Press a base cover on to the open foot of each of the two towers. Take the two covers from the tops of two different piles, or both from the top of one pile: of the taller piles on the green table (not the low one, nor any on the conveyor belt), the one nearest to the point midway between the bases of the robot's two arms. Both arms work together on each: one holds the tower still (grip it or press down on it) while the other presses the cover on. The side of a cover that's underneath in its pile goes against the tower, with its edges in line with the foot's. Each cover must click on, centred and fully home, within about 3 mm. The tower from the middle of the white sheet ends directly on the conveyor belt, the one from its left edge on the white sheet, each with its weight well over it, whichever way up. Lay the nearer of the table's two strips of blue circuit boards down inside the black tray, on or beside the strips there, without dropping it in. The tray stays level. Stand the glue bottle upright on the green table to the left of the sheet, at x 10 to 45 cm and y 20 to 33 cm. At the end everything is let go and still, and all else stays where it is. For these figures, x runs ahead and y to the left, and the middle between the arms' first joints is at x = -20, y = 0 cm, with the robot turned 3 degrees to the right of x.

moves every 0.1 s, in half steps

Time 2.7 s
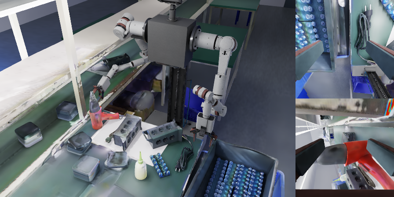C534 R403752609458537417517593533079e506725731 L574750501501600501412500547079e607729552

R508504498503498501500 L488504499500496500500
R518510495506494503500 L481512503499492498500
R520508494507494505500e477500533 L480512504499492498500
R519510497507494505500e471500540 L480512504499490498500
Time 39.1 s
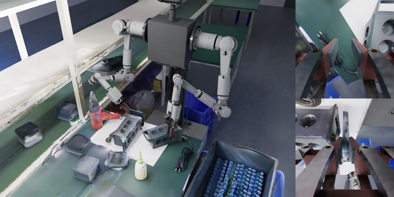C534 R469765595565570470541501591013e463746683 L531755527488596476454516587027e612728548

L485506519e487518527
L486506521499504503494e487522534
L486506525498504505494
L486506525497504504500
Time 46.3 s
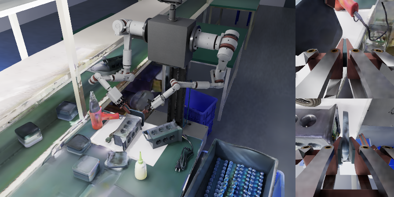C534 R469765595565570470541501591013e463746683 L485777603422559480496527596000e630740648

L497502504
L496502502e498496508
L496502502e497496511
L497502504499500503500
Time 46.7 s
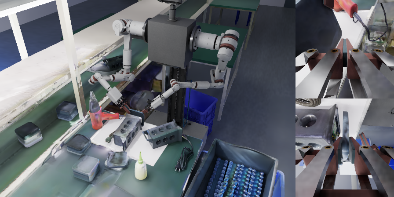C534 R469765595565570470541501591013e463746683 L484777603421559480497528596000e630739649

L497500504
L497502504
L496502502
L497502504501502502500
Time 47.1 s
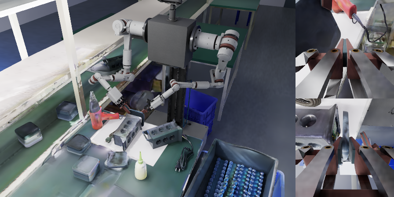C534 R469765595565570470541501591013e463746683 L483778604421557480497528596000e630739649

L496502502
hold
hold
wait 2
R495510498 L496498493
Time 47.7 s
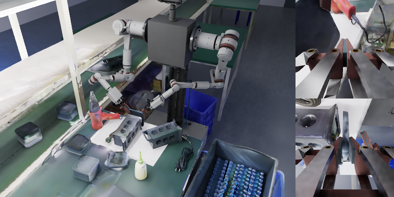C534 R468766595565570470541501591013e463746683 L483777604420557481497527596000e630740649

R490520498499500498490 L493498483
R493516499 L491498478
R496510502 L491496478
R500506500 L491496480
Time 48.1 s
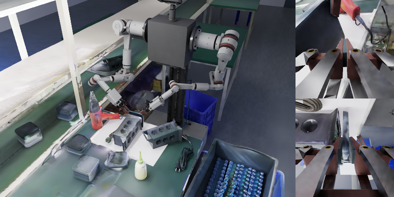C534 R467769595565569470541501591013e462746684 L481777600420557481497527596000e628741645

R500504500 L490498481
R500502500500500500514 L491498478
R500500500500500500508 L491496478
R491492505498500501511 L494498489
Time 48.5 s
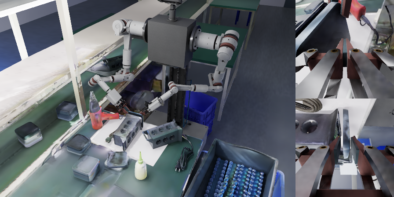C534 R467769595565569469542501591021e462746684 L479777596420557481497527596000e626743641

R484484508500500500505
R488488507
R487488505498500501518
R483482507500500500517
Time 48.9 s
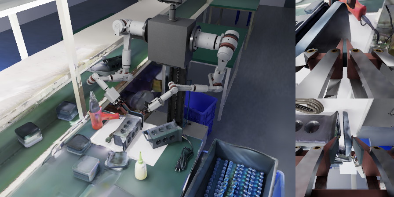C534 R464766597566569470541501591035e460746684 L479777596420557481497527596000e626743641

R480480506500500500511
R480480506
R483482507
R491488491503500505512
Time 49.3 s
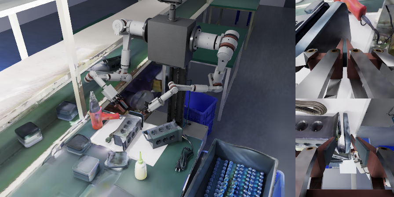C534 R461762598565570470541501591042e457746681 L479777596420557481497527596000e626743641

R499494478506500511512
R504492473506500511508
R504492473506500511500
R504492473504500512500
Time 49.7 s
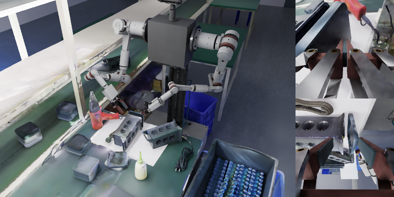C534 R461761593559576473541500591051e455745675 L479777596420557481497527596000e626743641

R502494483502500508500
R504496482504500507511
R505498475505500509511
R506496472506500511508
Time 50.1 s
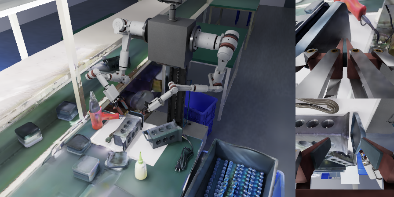C534 R461760588553581475542500591060e454743670 L479777596420557481497527596000e626743641

R504496473506500511500
R506494472506500511500
R506496472506500511500
R503496485
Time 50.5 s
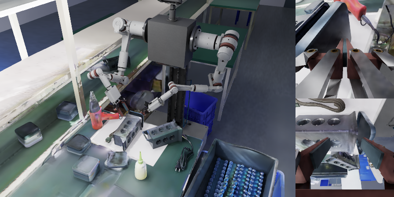C534 R462759583547586479542500591061e453741663 L479777596420557481497527596000e626743641

R501498486503500505509
R501498477505500509509
R503496471505498509507
R503496471505498509500
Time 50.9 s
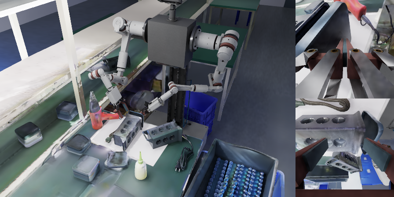C534 R463759578542589482541499591069e452739658 L479777596420557481497527596000e626743641

R503496471505500509500
R502498474505500509500
R501498477504500507500
R500498479504500507508
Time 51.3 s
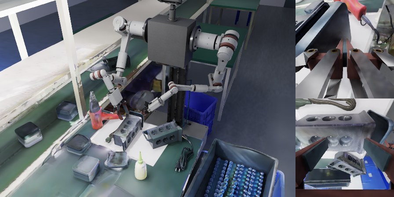C534 R463759573536592485541498591070e451737652 L479777596420557481497527596000e626743641

R501498481504500507508
R502498483503500505506
R501498486502498504500e484490483
R500498487502498504500e481492485
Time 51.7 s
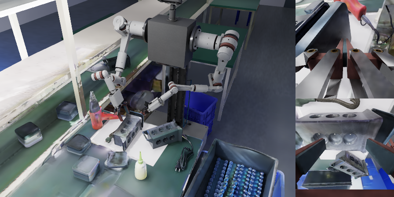C534 R464759569533594488541498591076e450735648 L479777596420557481497527596000e626743641

R498500488503500505500
R501500488
R499498489502500504500
R500498491
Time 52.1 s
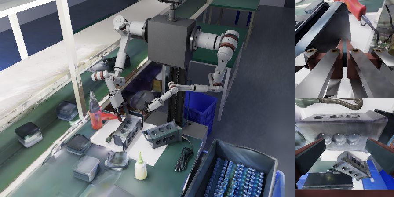C534 R463759567530595489541497591076e449733645 L479777596420557481497527596000e626743641

R502500490501500502500
R501500493502500504500
R502498495e486494491
R501498493e485494492
